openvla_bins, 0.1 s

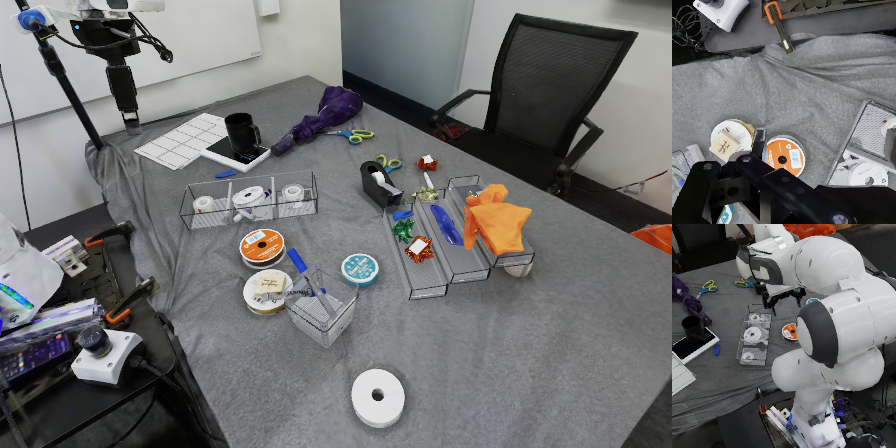R -344 -164 617, -2 86 51, -47 -46 75, 88. Camera 606, -4 -74 -68

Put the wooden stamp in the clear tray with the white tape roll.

133 133 128 129 131 130 255
